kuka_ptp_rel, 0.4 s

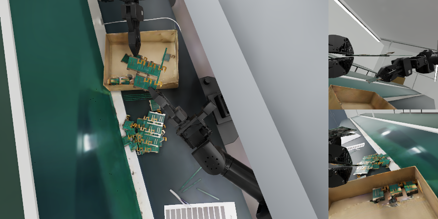R joints -36 -87 58 -101 -157 49 -7, 363 -245 201, 25 77 -59, -38 -48 -79, 3. L joints -10 42 -54 -106 -43 -19 22, 347 -72 228, 45 -87 21, -24 -34 -91, 3. Camera 356 117 766, -6 -19 -98, -95 30 0

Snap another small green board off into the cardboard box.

R: PTP_REL {A1 4.12, A2 17.31, A3 -13.48, A4 17.90, A5 2.90, A6 4.35, A7 -20.62}
R: GRIP(0.0)
L: GRIP(0.0)
